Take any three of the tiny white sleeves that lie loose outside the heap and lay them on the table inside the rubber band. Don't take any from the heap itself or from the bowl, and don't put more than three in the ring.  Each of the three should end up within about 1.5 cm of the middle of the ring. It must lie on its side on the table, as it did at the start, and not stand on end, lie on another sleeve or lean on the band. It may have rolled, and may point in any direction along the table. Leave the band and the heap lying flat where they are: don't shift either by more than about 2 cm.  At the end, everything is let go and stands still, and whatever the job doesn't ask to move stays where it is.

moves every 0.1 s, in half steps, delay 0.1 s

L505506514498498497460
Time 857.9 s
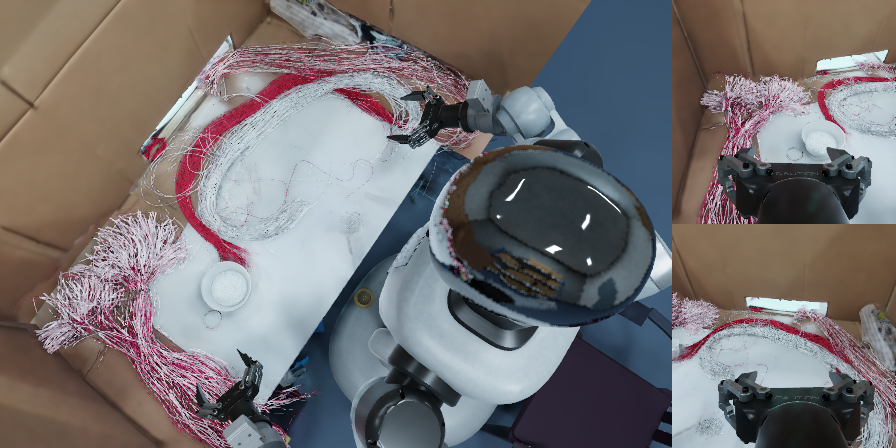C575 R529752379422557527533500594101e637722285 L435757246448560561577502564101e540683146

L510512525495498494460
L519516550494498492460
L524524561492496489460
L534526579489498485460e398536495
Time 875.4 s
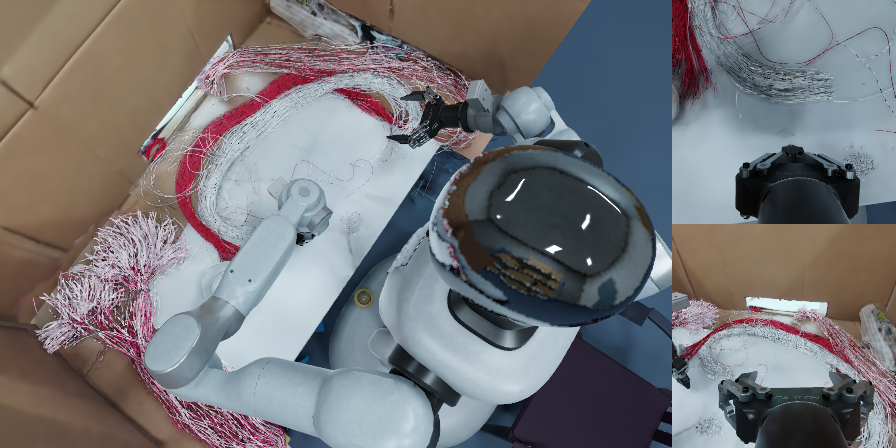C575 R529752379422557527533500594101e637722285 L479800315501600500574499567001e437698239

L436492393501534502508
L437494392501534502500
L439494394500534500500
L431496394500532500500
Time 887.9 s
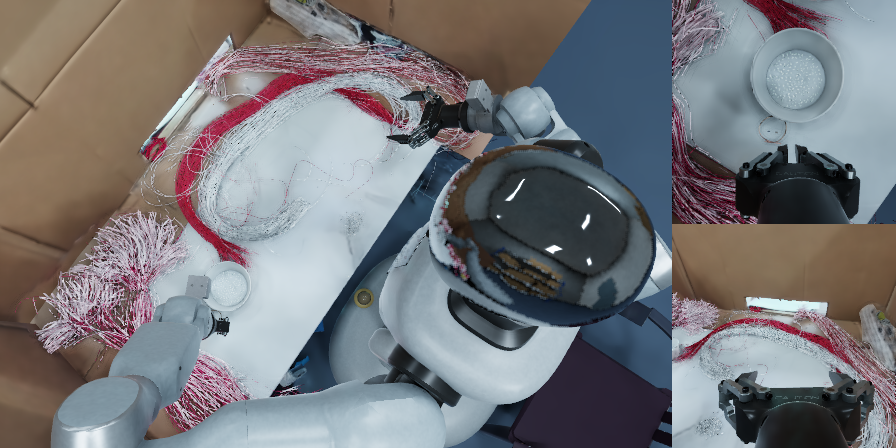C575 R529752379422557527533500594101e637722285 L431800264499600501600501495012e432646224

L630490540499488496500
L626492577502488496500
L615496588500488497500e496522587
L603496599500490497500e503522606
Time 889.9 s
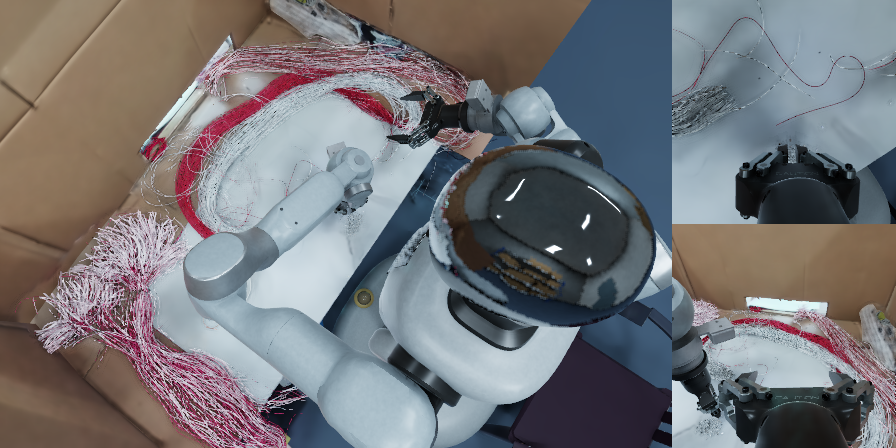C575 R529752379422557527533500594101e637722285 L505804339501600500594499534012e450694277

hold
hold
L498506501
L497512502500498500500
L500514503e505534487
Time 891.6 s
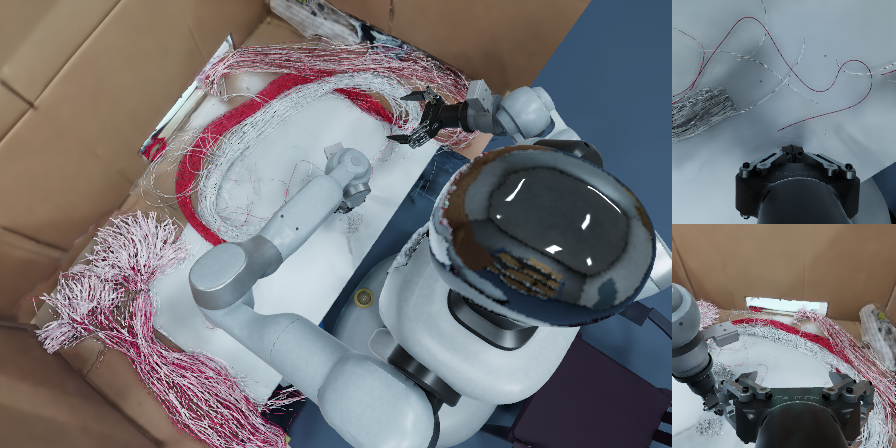C575 R529752379422557527533500594101e637722285 L504808340501600501593499536001e451701274

hold
L502500499500500500508
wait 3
L502492499
L502484499500502500500
L489472491500506500500
L476462483501506502500
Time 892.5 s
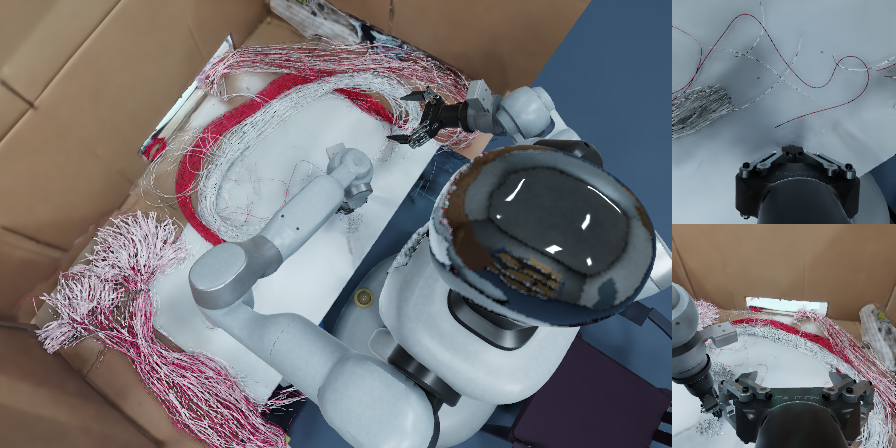C575 R529752379422557527533500594101e637722285 L505806339501600500594499534002e449699272

L458466459501508502500
L450472440502512499500
L432480419500514500500
L427486405501516502500
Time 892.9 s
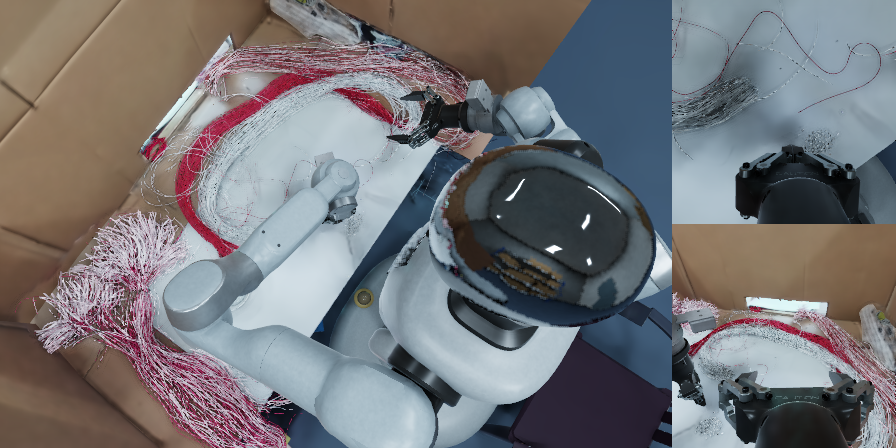C575 R529752379422557527533500594101e637722285 L494800327501600500596499527002e441693260

L425490399501516502500
L425490396500516500500
L425492399500516500500e467438396
L422494398500514500500e474410415
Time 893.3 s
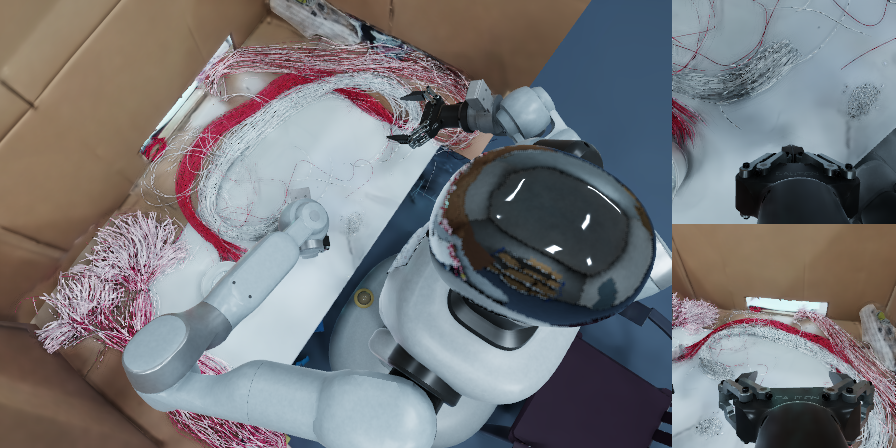C575 R529752379422557527533500594101e637722285 L479799306501600501599499515002e433683239

L422494398500516500500
L420496395498516501500
L418498396498514501500e499408437
L416498400498514501500e505420435
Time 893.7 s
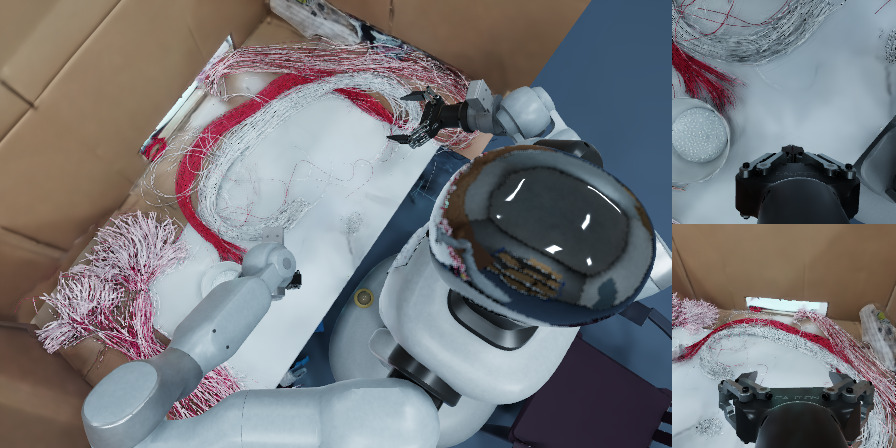C575 R529752379422557527533500594101e637722285 L463799285501600501600499502002e430667223

L408500406498514501500
L404502411498514501500
L387502431500514503500
L378504450501514502500e509452491
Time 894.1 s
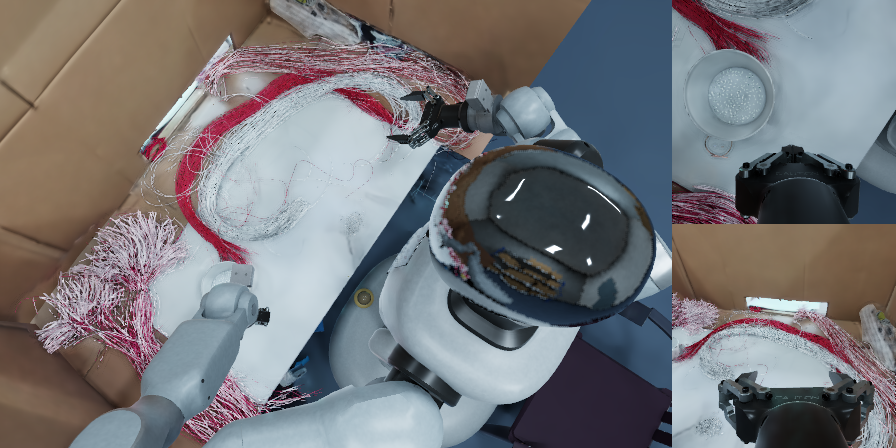C575 R529752379422557527533500594101e637722285 L445800267502600500599498489002e432656213

L379506489500512503500e498460538
L384510514498510504500
L411514537501510504500
L431522535501508504500e493504569
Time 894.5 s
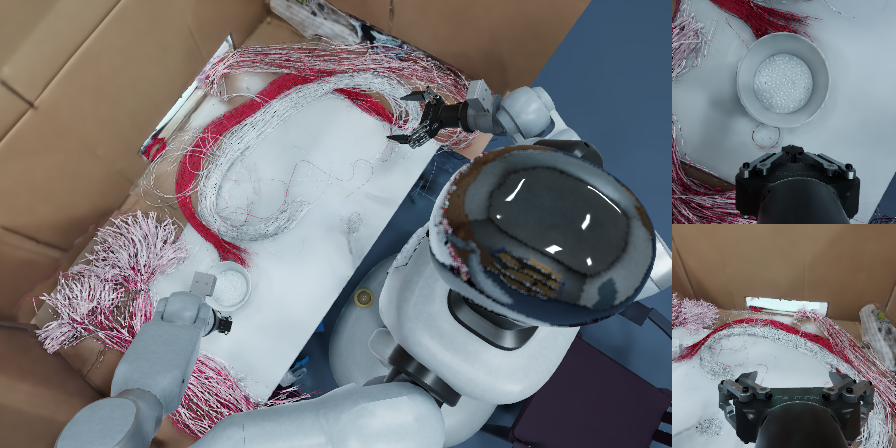C575 R529752379422557527533500594101e637722285 L424803268502600500598498481002e431652219

L462524530501506502500e496504562
L475522513
L490518500
L494510502500502500500
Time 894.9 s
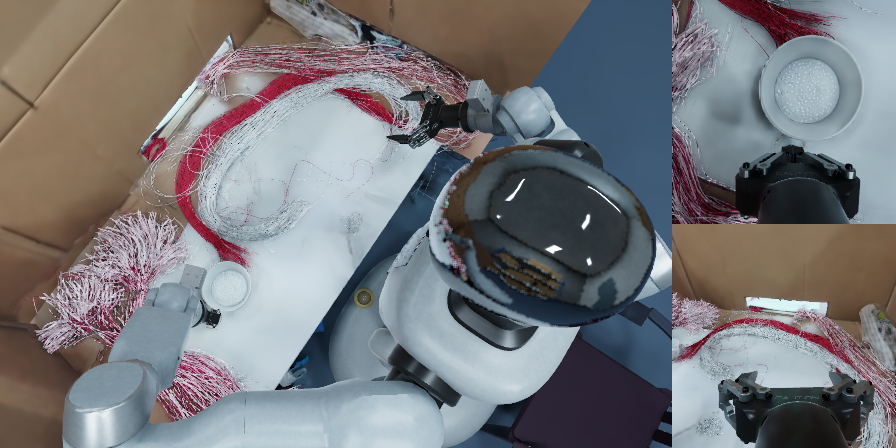C575 R529752379422557527533500594101e637722285 L420808271501600500598499478002e431653228

L495502504e501492522
L495500504e501490519
L494496502
L492496503
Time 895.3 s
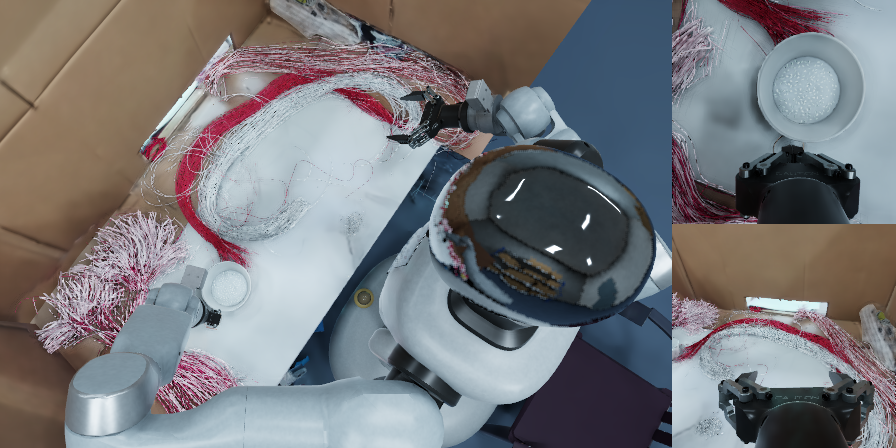C575 R529752379422557527533500594101e637722285 L420808272502600500597498477002e431653230

L492496503
L492496503
L495498504
L497498502
hold
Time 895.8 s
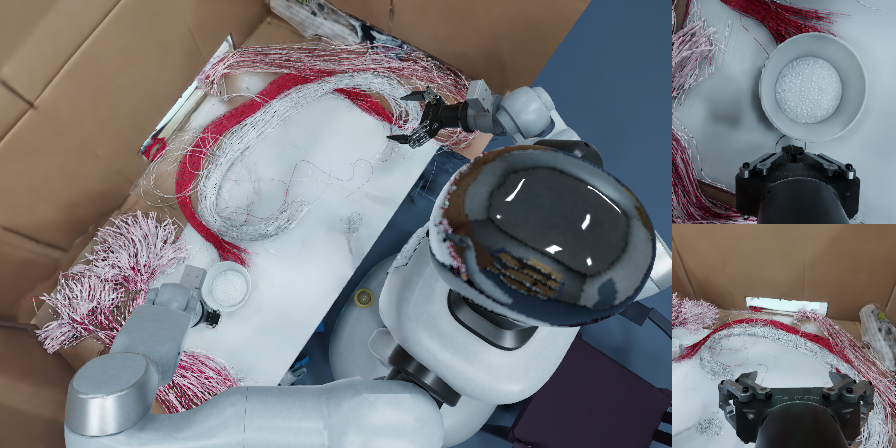C575 R529752379422557527533500594101e637722285 L419808272501600500597499477002e431653230

hold
hold
hold
L500500500500500500514
L500498500500500500509
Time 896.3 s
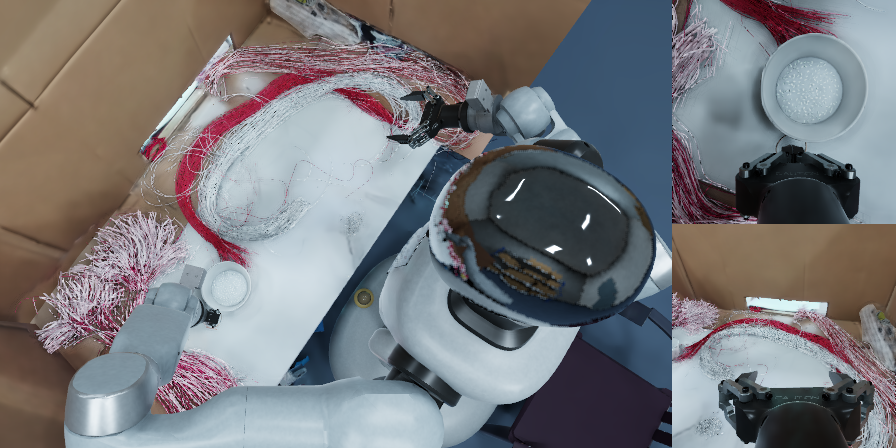C575 R529752379422557527533500594101e637722285 L419808272501600500597499477005e431653230

L500498500500500500506
Le501494509
L502490499e503484510
L500480500
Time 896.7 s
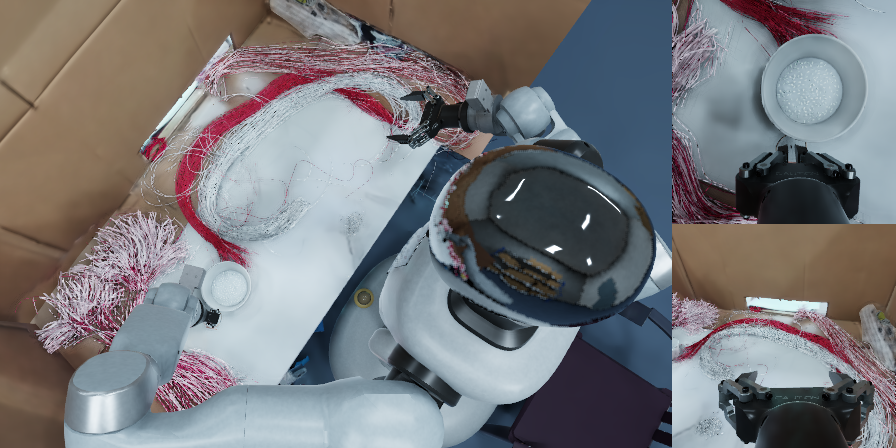C575 R529752379422557527533500594101e637722285 L419807272501600500597499477011e431651230

L500456497
L503438490
L499434486
L503440480e517442486
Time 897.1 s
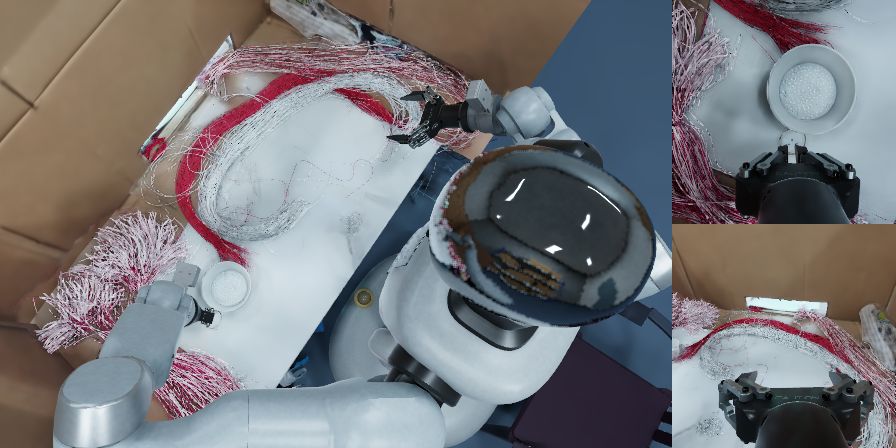C575 R529752379422557527533500594101e637722285 L418796271501600500597499477011e433643228

L503458483e515452497
L503474488
L504490492
L502496496
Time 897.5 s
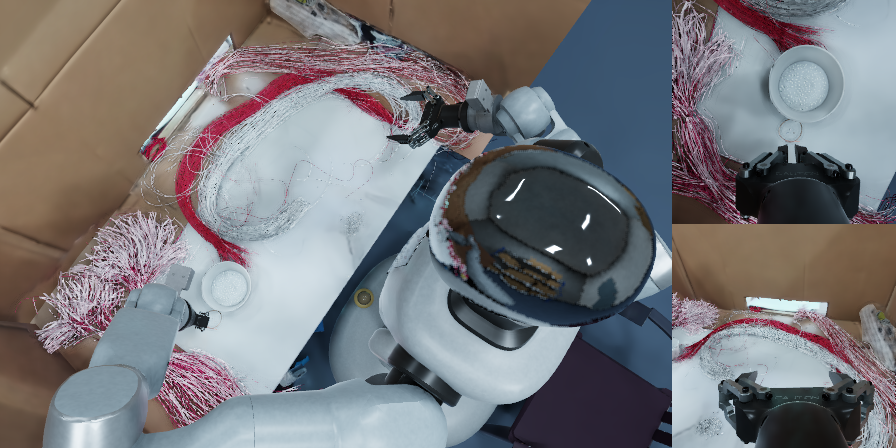C575 R529752379422557527533500594101e637722285 L418789269501600500597499477011e435636226

hold
hold
hold
hold
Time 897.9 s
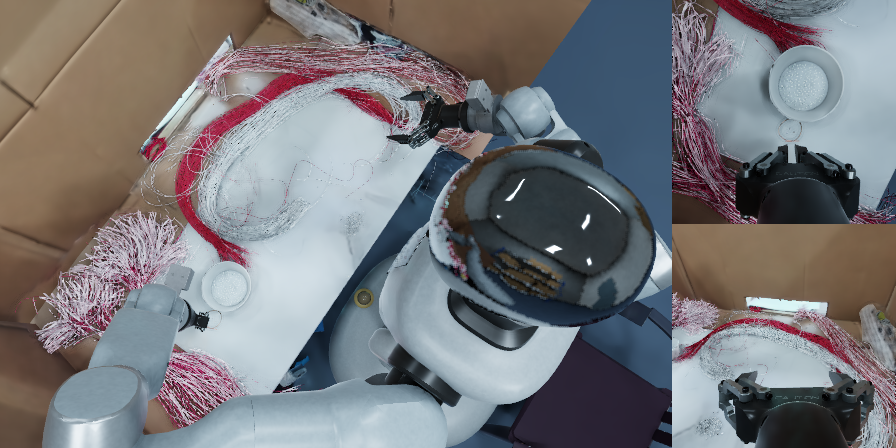C575 R529752379422557527533500594101e637722285 L418789269501600500597499477011e435636226

hold
hold
hold
hold
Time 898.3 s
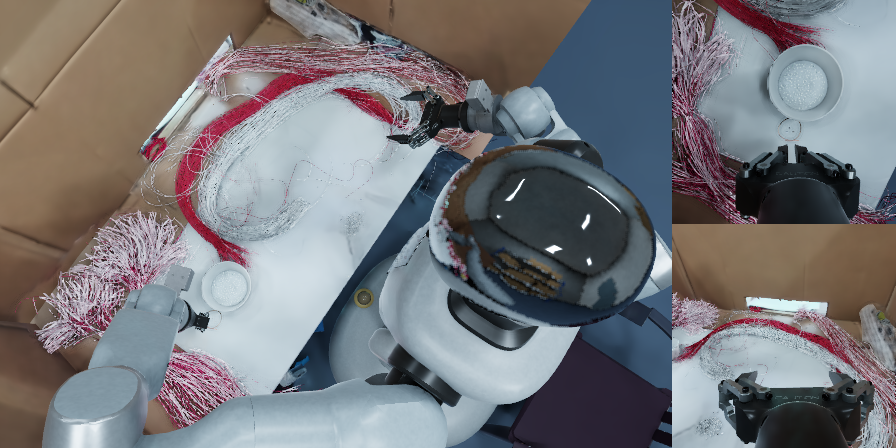C575 R529752379422557527533500594101e637722285 L418789269501600500597499477011e435636226

hold
hold
hold
hold
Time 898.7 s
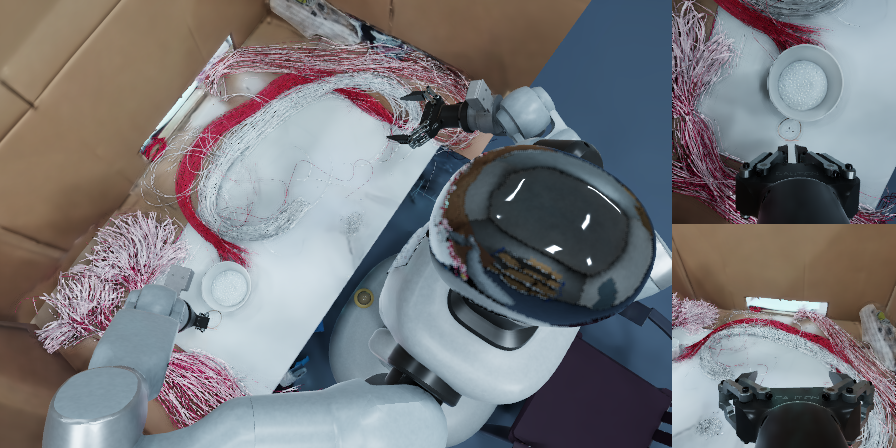C575 R529752379422557527533500594101e637722285 L418789269501600500597499477011e435636226

done
